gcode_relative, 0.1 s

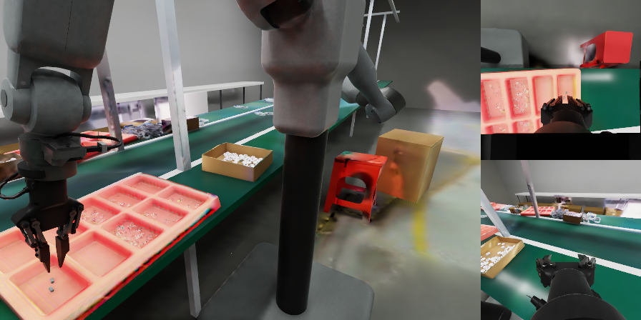R 297 -453 160, 76 30 -58, 36 -93 -1, 89. L 212 640 54, 7 16 -98, -1 99 16, 18. Camera -252 745 379, 51 -78 -36, -84 -55 -1

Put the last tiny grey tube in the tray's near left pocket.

T2 G91 G1 X1.2 Y-13.0 Z6.2 A-0.3 B0.2 C-0.2 S19.0
